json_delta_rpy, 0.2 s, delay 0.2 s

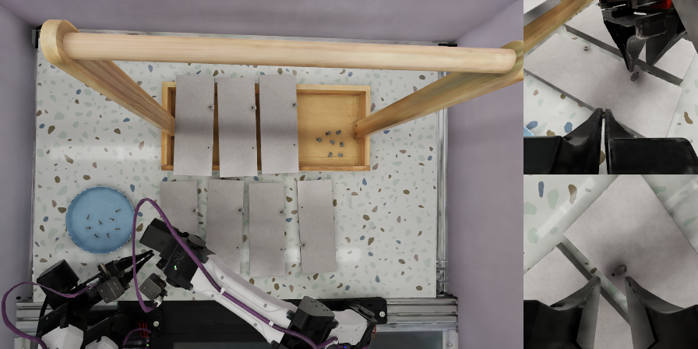R 187 121 50, -38 28 -88, 67 74 -5, 25. L 188 223 68, 50 -85 -18, -86 -51 2, 5. Camera 378 -20 900, 1 -6 -100, -2 -100 5

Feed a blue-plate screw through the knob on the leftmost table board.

{"right": {"position": {"x": 0.2, "y": -2.0, "z": -1.1}, "rotation": {"roll": 3.7, "pitch": 2.8, "yaw": -6.4}}, "left": {"grip": 0.00}}
